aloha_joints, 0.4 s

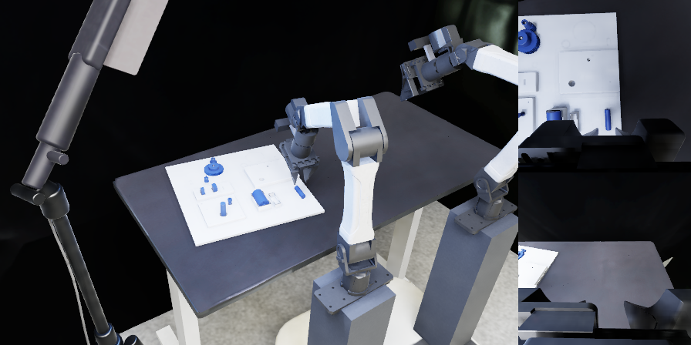R joints 0 72 73 -41 -1 -1, 339 -251 235, 77 0 -64, 1 -100 0, 74. L joints -14 100 72 -40 0 -3, 348 159 67, 37 -9 -93, -20 -98 2, 33. Camera -520 848 886, 69 -43 -58, -53 -85 0
[-0.248, 1.739, 1.250, -0.695, 0.000, -0.048, 0.45, -0.005, 1.251, 1.266, -0.713, -0.009, -0.012, 1.00]

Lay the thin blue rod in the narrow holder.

[-0.272, 1.735, 1.181, -0.603, -0.042, -0.098, 0.44, -0.005, 1.251, 1.266, -0.713, -0.009, -0.012, 1.00]
